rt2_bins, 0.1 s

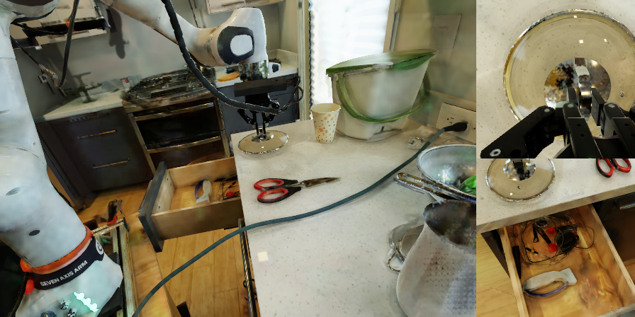R 589 117 63, -1 -1 -100, -85 52 0, 15. Camera 229 -506 373, 34 80 -49, 87 -46 -16

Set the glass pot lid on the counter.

0 128 128 126 128 128 128 255
